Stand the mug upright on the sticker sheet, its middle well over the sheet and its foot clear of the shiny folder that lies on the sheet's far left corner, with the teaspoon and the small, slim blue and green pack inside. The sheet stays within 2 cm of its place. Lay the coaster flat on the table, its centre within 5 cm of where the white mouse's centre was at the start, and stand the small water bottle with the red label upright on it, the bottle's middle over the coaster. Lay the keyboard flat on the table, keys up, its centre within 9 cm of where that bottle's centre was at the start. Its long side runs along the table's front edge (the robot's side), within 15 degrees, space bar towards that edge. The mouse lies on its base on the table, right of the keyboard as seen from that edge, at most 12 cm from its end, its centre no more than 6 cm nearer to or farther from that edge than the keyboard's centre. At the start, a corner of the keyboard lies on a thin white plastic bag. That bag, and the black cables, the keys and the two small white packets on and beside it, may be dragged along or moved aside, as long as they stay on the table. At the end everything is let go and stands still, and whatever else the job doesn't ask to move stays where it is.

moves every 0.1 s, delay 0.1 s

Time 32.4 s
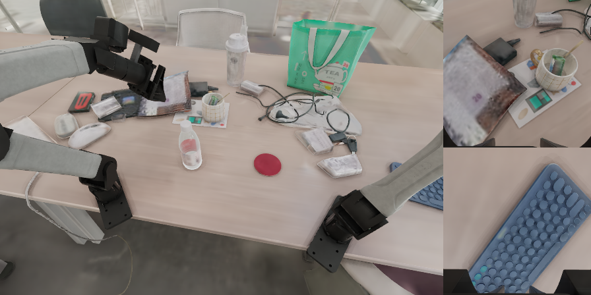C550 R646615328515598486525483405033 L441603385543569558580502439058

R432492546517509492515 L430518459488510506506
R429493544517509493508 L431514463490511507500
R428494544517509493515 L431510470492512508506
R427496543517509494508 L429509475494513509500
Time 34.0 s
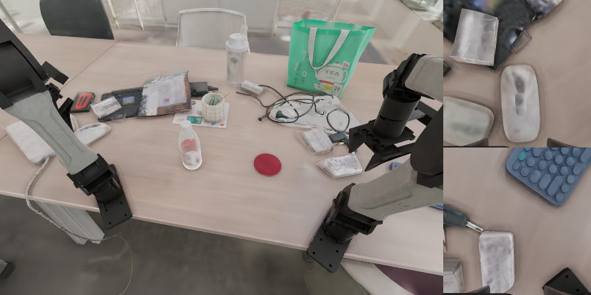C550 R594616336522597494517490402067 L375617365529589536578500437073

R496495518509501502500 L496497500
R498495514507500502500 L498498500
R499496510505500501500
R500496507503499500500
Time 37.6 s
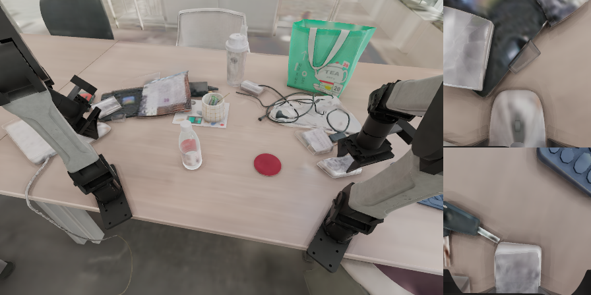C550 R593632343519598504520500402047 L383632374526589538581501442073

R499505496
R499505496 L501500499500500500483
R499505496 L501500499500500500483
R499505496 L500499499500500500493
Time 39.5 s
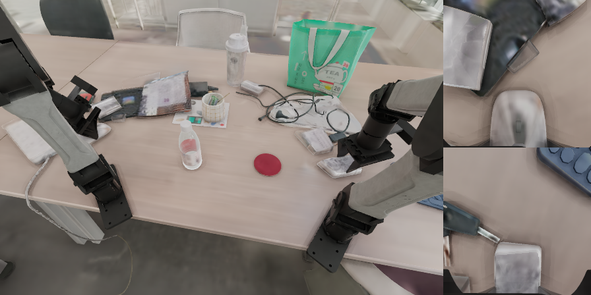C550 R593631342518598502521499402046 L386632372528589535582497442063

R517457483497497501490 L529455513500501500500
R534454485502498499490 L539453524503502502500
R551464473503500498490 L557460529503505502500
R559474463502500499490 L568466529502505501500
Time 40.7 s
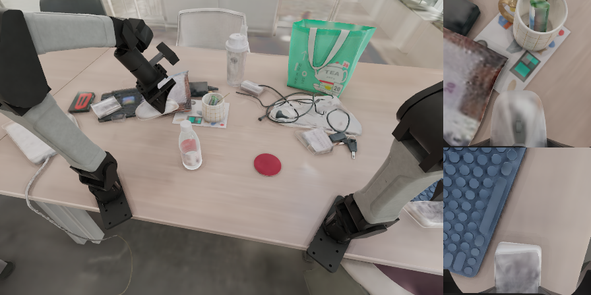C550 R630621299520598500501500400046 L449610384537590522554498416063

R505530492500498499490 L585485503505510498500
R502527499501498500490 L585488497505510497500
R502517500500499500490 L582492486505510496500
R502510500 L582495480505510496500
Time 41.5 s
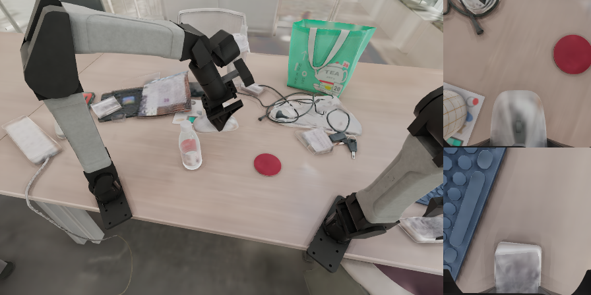C550 R631631295519598501502500400046 L498611364541591508522499402063

L570505451503509494500
L569506448503509494500
L567507445502509494500
L566508443502509493500
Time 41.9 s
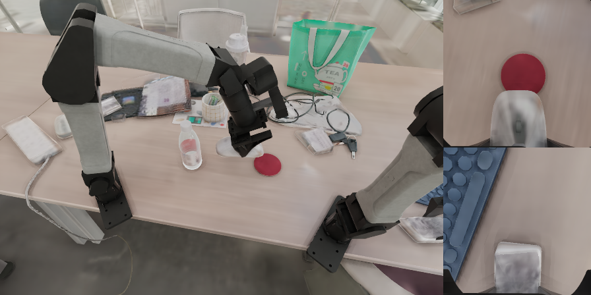C550 R631632295519598501502500400046 L516616343541591502506499400063

L564510445501508492500
L562512447501508492500
L553517462501506492500
L545522474501504492500
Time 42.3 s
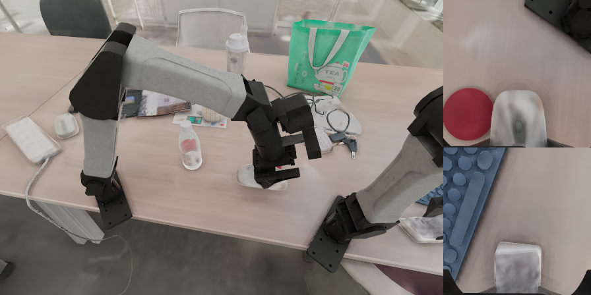C550 R631632295519598501502500400046 L532623320542591496490500400063

L531523491501501493500
L524522501501499494500
L517516506501498495500
L510515505500498498500
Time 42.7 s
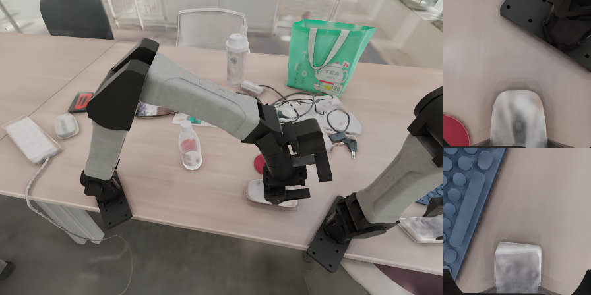C550 R631632295519598501502500400046 L536629316545589495488501401063

L508513505
L509511505
L509509505
L509508505
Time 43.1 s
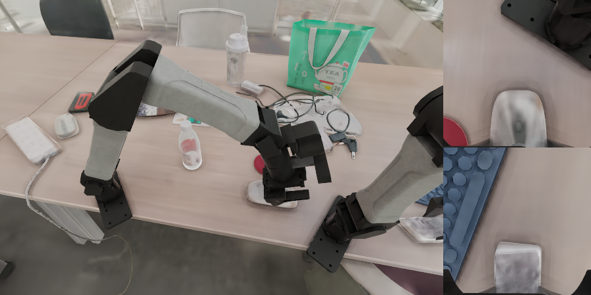C550 R631632295520598501502500400046 L536631316544590495489500401063

L509508505
L509508505
L508506505
L506502504
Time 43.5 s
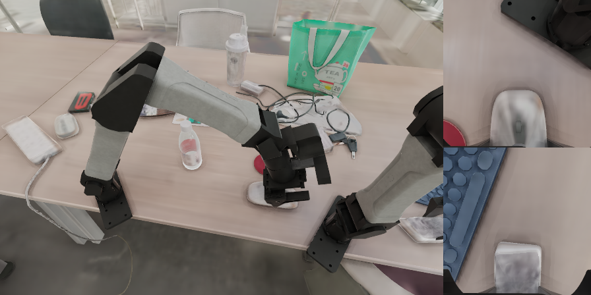C550 R631632295520598501502500400046 L537632316544590495489500401063

L506502504
L505502503
L503502502
L502502501
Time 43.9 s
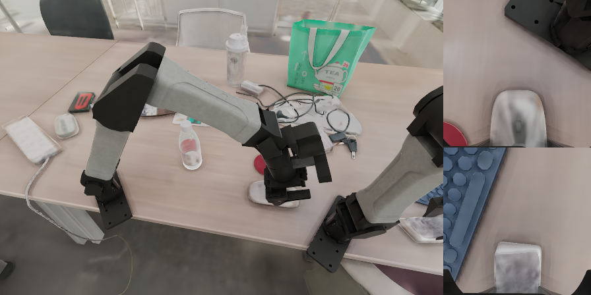C550 R631632295520598501502500400046 L538632317546589496490500401063

L502502501
L501502501
L500502500
L499502500
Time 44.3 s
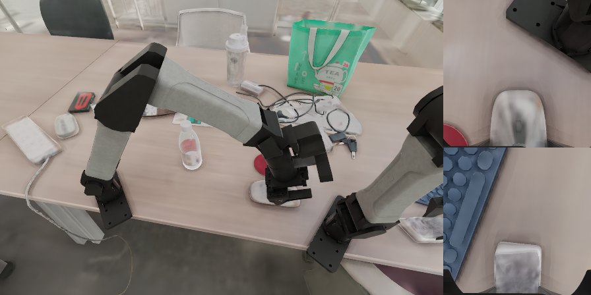C550 R631632295520598501502500400046 L539632318546589496490501401063

L499502500
R499500500500500501523 L499502500500501501514
R499500500500500501523 L498502500500501501512
R498500500500500502517 L497501500500501501509
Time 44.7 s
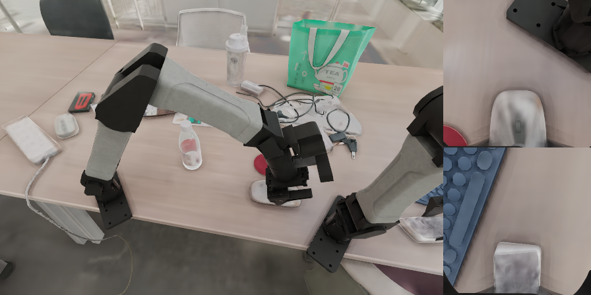C550 R631632295519598500502500400071 L539634318545589496490500400076

R497499500 L497495499
R493494500500500504500 L493490499501501501500
R487489500500500505500 L489487499
R483474500500500506500 L481474500501502502500
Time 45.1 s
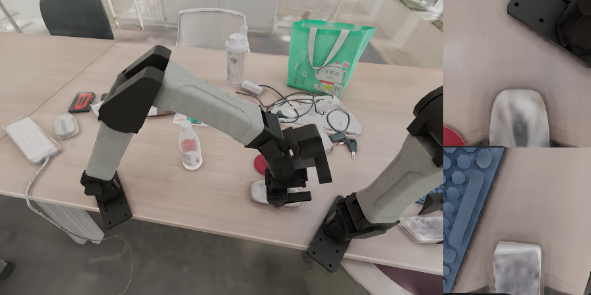C550 R630632295518598500502500400068 L539634318545589496490501400075

R480460500500501506500 L473462499500503503500
R492447501500503502500 L472449503500508501500
R505442502500505499500 L476438507499513497500
R526453505500510498500 L491445519497521492500
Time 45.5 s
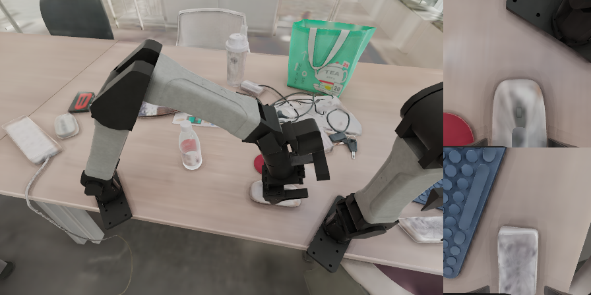C550 R629621295518598500502500400068 L534627320543590495486502401074

R542464507501515499500 L504456528495527489500
R558481510501518501500 L517475537495531488500
R567493512500520503500 L523488541496534487500
R570499513499520504500 L520502529497528492483
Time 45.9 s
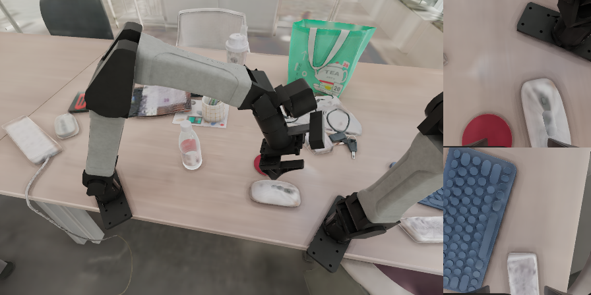C550 R645613298522597500491502400068 L538618333551585485470502405074

R571501513498521504500 L510512515497521497483
R569503512498521503495 L500507499497513501494
R566506511497521504495 L497497489497509501507
R559509510497519505495 L498490488497506500500
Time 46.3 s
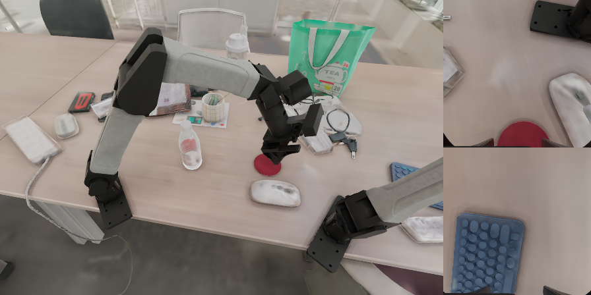C550 R675615303523597496472503404060 L542624343551583477456502410056

R555510510497517505500 L499489489497504499500
R540509508498512504492 L498490489497504500500
R528506506498508502500 L497491489498503500500
R508503503498505504500 L497491490498503500500
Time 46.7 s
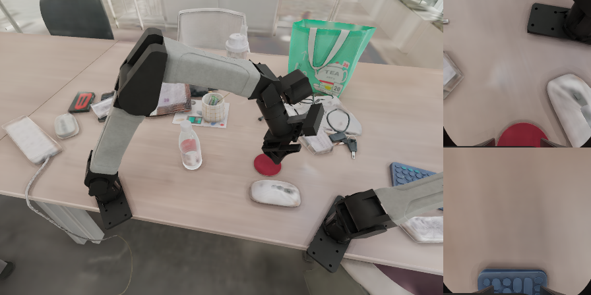C550 R695619306525597494461504408051 L543623343551582476455502411056

R497501501498504505500 L497493491498503500500
R491502501498503505500 L498492492
R490503501498503506500 L499492495
R492503501498503505500 L501492497
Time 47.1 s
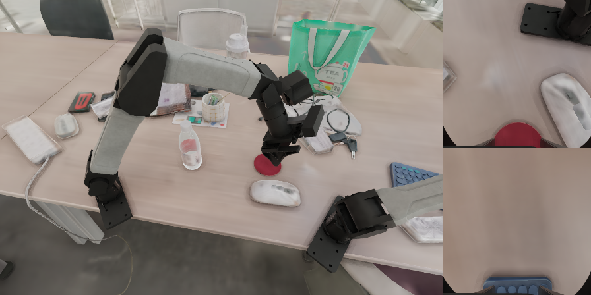C550 R696618306525597493460504408054 L542622341550582472452499412056

R492503501498502505500 L501493500
R494503501498502504500 L501493501
R496503501499501503500 L501493501
R498502500 L501494501
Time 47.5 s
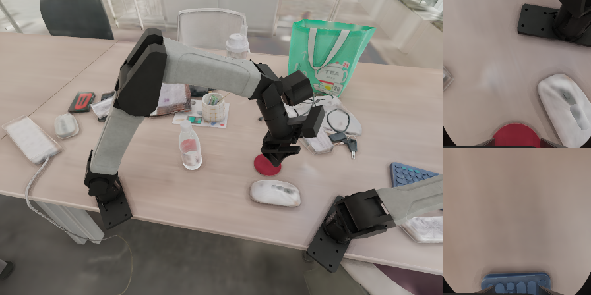C550 R694619307521597491458501409054 L542622340549582472452499412056

L501494501
L501494501
R502499499 L501496501
R502499499 L501498501
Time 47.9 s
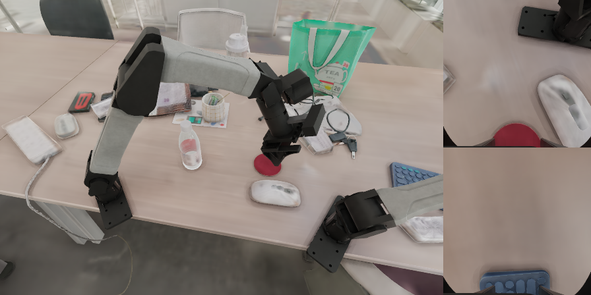C550 R694619307520598491458500409054 L542621340550582472452500412056

hold
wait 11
R504515502 L507513498
R506531503 L513527495501498500500
R506537503500499500500 L515532494
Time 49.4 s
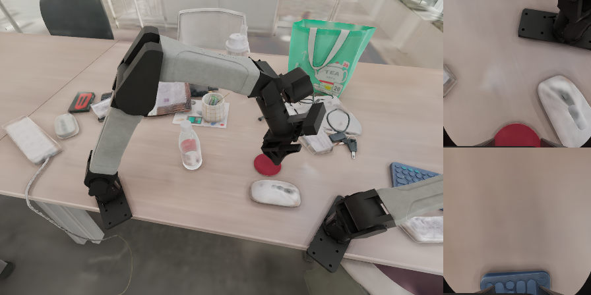C550 R695620307521597491458501409054 L543620340552581473452501412056

R504540501 L518542492
R507536501 L516551493500498503500
R508531501 L513552495500497504500
R507529500 L511546497500497504500
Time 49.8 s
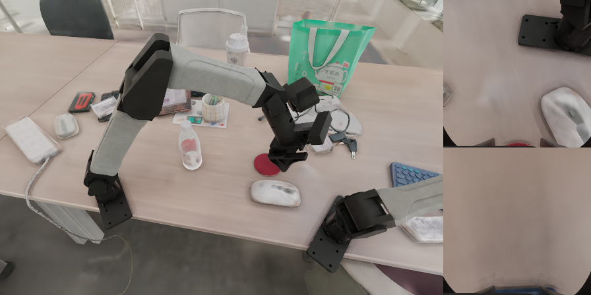C550 R696631307520598491458500409054 L548628337553581473451502413056

R501525501501499501500 L509538498500497503500
R495521502 L509533498
R485518506501499504500 L508530499
R476517509502498507500 L507528500
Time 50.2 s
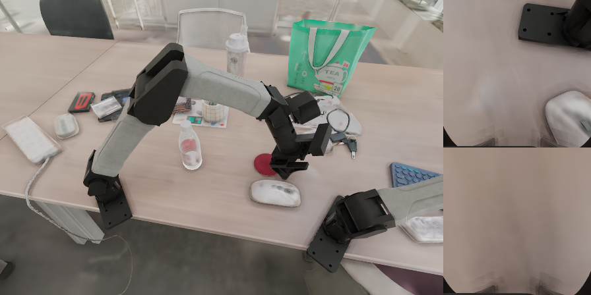C550 R697634307521597491458501409054 L550633336552581473452502412056

R464518512502498510500 L500527503500498503500
R453519516502497514500 L494528506500497504500
R443519518502496517500 L479531511500497507500
R435520522502496520500 L466535516500496510500
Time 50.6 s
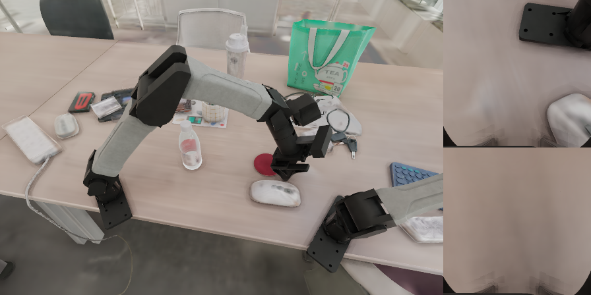C550 R697634307527596490459502409054 L550634336552581473452502412056

R433520522503496522500 L463535515500496511500
R431518522503497523500 L450537520500496515500
R432517522505497523500 L451536519500496516500
R425515520504498523500 L440540523501496519500
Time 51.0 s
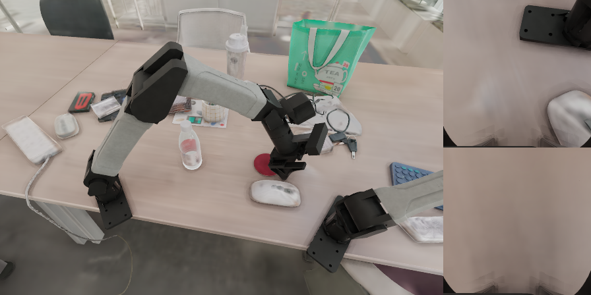C550 R693634309527596490461501408054 L548634338555578472453502412056

R426513522504498523500 L433541524501496520500
R428513520504498524500 L437541520501496520500
R431512520504498525500 L445542514501497520500
R437510518504497525500 L453540508501498520500
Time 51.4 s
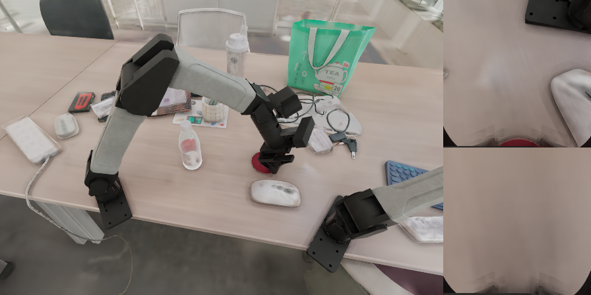C550 R690634310528595490461502408054 L543634342555579472454501411056

R430509520504497525500 L442540513501498519500
R430509520504497525500 L442539514501498519500
R431508520504497525500 L443540513501498520500
R427507521504496524500 L437539517500498520500
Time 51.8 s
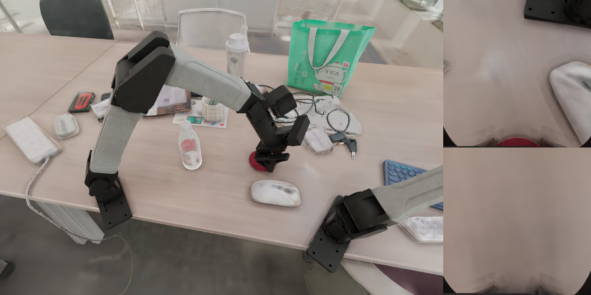C550 R689634311528596489460501408054 L540634344556578472453502412056

R430506520504496524500 L440539514501498520500
R424504522504496524500 L429538520501498520500
R432505520504496523500 L436537516500497520500
R436504518504496521500 L441535510500498520500
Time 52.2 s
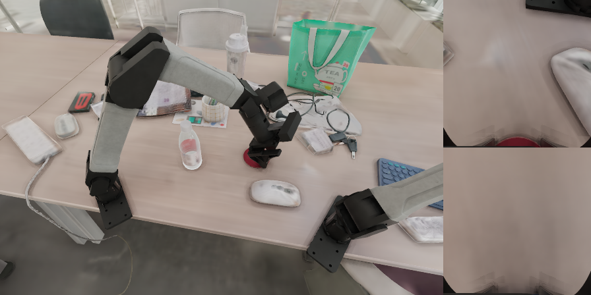C550 R684634313525596490460500408054 L534634348556578473453503412057

R433503519504495521500 L437535513500497519500
R428505520504495520500 L427534518500497519500
R431504520503495520500 L430533517500496519500
R432503520503495519500 L429532519499496518500
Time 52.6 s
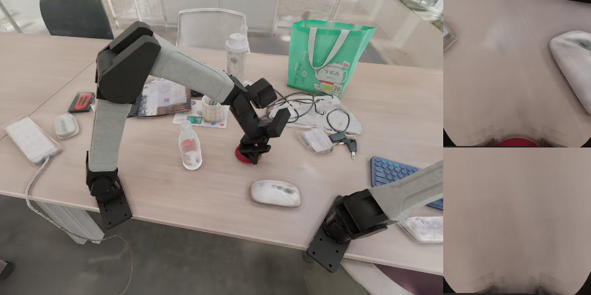C550 R678634315523597490460499408054 L526634353555579474454503411057

R441503517503495518500 L441534509499498517500
R436505518504495518500 L435533512499496517500
R434503519503495517500 L430532516499493517500
R436503517503495517500 L435532512499493517500
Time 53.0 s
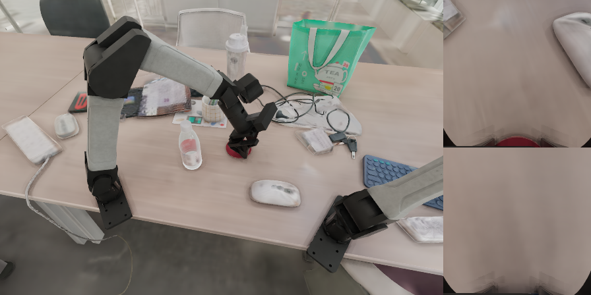C550 R674634316523597490461499408054 L520634357556579475455504411057

R434504518503495518500 L432531514499491517500
R441504515503495517500 L444530507499494517500
R437505516503495517500 L437529509498490517500
R433505517503494517500 L431529512497486516500
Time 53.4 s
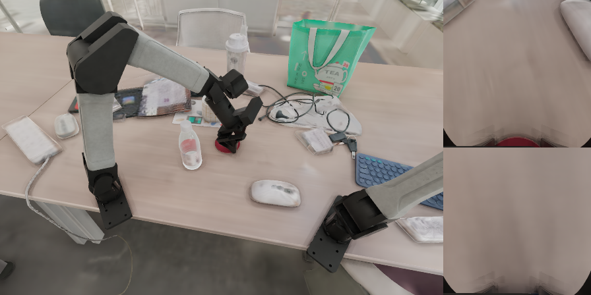C550 R669634319523597490462499407054 L511634363557579479461504408057

R428505519503494517500 L424531515497482516500
R433507516503495518500 L436530510497486516500
R432506516503495518500 L438530505497485515500
R431506515503495517500 L436529503497483515500
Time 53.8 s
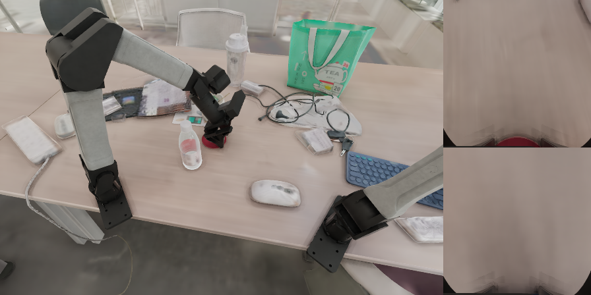C550 R663634321523597490464499407054 L501634368559579485472502404057

R428507515503495517500 L431529503496480515500
R426505516503495518500 L426529502494478516500
R425507517503494518500 L442529497494484515500
R426505512503495518500 L454531492495490515500
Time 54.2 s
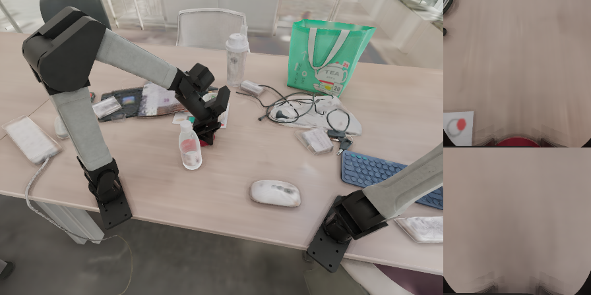C550 R659634323524597490465500407054 L490634372560579494488502401057

R432508512502495519500 L450532490494489515500
R436505508502496517500 L438531490493485515500
R429504509502496517500 L424530489492483516500
R432503508501496518500 L433529487492486517500
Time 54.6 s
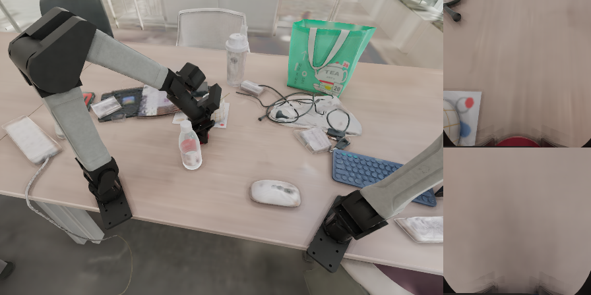C550 R652634326525596492467500406054 L482634374562579501499502400058

R432504508501496519500 L433529481491489516500
R432504507501497518500 L433529477491491515500
R435503505501497518500 L438529475490492515500
R439503503501497518500 L450528474490495515500
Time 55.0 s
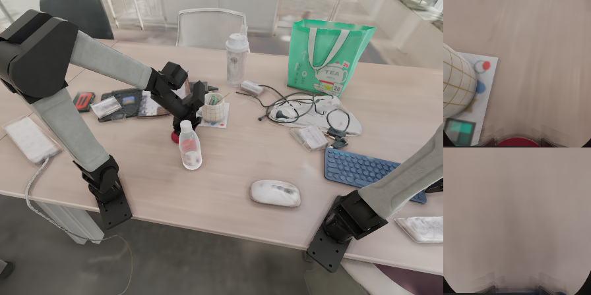C550 R646633329525597492468500405054 L470634376561579508510502400058

R440504502501498518500 L449529471489498515500
R435502503501498517500 L437527469489499514500
R436502502501497517500 L440527469489498514500
R434504504501497517500 L438526466488499514500
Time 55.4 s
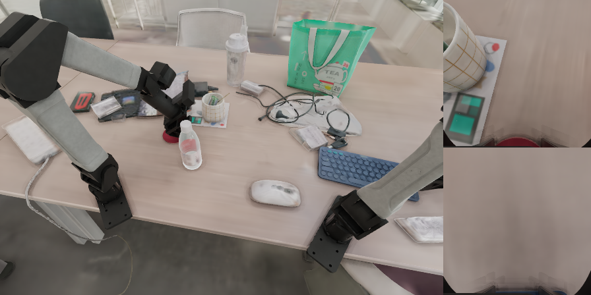C550 R643633330524597492469500405054 L464634377560579510512503401058

R442505501501498516500 L452526464488501513500
R439505502500498516500 L444524464488503512500
R436505503500498516500 L439523463488505511500
R431504503500497516500 L433522463488506511500
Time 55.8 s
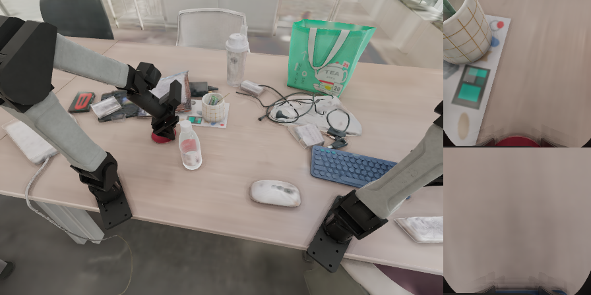C550 R637633332524597492470500405054 L452634377559580510512504401058

R436504501500498516500 L447522463488506511500
R437505500500498516500 L450521464489508510500
R436507499500499516500 L448522466490509510500
R433506500500499516500 L437519469490508510500
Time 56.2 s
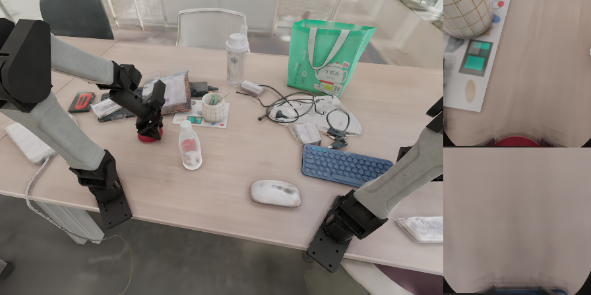C550 R631633334525597493471500404054 L442634376560579510509506401057

R438505498500499517500 L449519470489507511500
R438505498500499517500 L452520473490508511500
R437507498500500516500 L451519476491507510500
R432508499500500516500 L441519480492504509500
